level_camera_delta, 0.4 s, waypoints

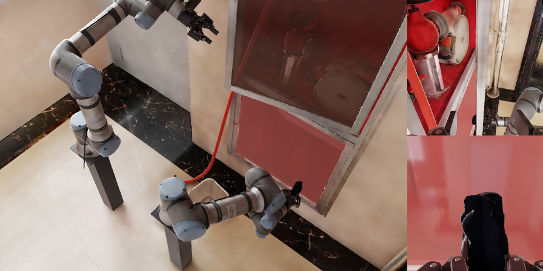R 520 1943 1089, 62 28 74, 77 0 -64, 36. L 42 1070 1353, 79 47 -40, -45 0 -89, 66. Camera 2253, 0 79 61, 100 0 0

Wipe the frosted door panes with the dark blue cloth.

R529499477500500500464 L500500500500500500499
